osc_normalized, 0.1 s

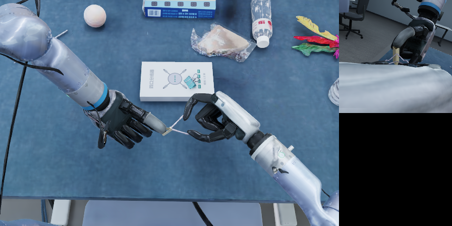R 273 -19 153, -31 95 -8, 90 32 29, 20, tips -13 103 100, -34 123 125, -33 76 79, -49 76 68, -62 75 55. L 261 29 149, -19 -98 -7, 30 1 -95, 31, tips 5 96 111, 24 124 139, 30 74 94, 41 75 75, 56 74 64. Camera -4 2 715, 47 2 -88, 5 -100 0

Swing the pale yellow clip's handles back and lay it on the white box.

[0.000, 0.018, 0.002, 0.002, 0.002, 0.011, 0.20, -0.005, -0.007, 0.012, -0.001, 0.015, 0.003, 0.000, 0.000, 0.000, 0.000, 0.000, 0.000, 0.000, 0.000, 0.000, 0.000, 0.000, 0.000, 0.000, 0.000, 0.000, 0.70, 0.000, 0.000, 0.000, 0.000, 0.000, 0.000, 0.000, 0.000, 0.000, 0.000, 0.000, 0.000, 0.000, 0.000, 0.000]
